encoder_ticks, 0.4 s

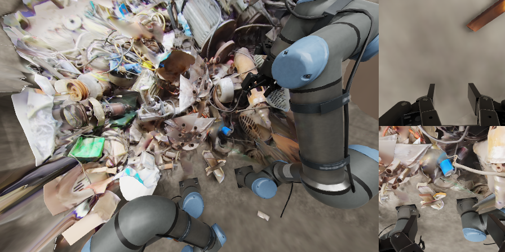R joints -70 -110 -49 -136 102 24, 490 -115 437, -45 6 -89, -14 -99 0, 88. L joints -237 -56 -152 -61 90 61, -246 206 73, 0 0 -100, 49 87 0, 44. Camera 385 222 913, 7 -10 -99, -18 -98 9
1249,795,1495,506,3212,2327,88,-648,1409,316,1352,3073,2744,44

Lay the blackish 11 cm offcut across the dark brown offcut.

1249,795,1495,506,3212,2327,88,-921,1168,364,1541,3073,2969,44
